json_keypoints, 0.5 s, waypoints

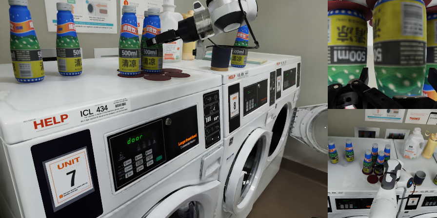R 766 -145 102, 83 42 -37, -44 90 1, 85. Camera 202 432 145, 61 -72 -33, -75 -66 5
{"arm": {"points": [665.8, -195.0, 145.9, 788.9, -192.1, 101.4, 742.6, -98.3, 102.5]}}

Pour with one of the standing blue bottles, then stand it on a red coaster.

{"arm": {"points": [623.5, -191.8, 166.3, 746.5, -189.1, 121.7, 700.3, -95.5, 122.3]}}
